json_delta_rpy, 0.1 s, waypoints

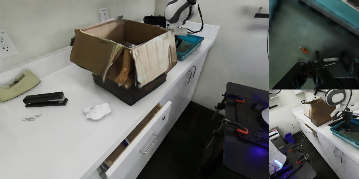R 597 -296 15, -1 1 -100, 95 30 -1, 44. Camera 398 623 439, 35 -68 -64, -89 -45 -1

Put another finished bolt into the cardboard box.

{"arm": {"position": {"x": 3.0, "y": -0.7, "z": -5.0}, "rotation": {"roll": -0.1, "pitch": -0.7, "yaw": -0.1}, "grip": 0.01}}
